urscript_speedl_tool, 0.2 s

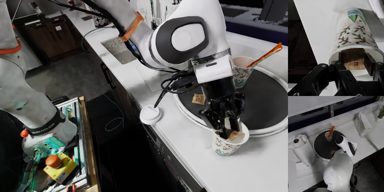R 177 369 214, 22 86 -47, 89 2 45, 40. Camera 476, -11 68 73, 99 16 0

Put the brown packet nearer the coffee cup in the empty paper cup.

speedl(in_tool([-0.001, 0.001, -0.002, 0.01, 0.00, 0.02]), a=5)
rq_move(124)
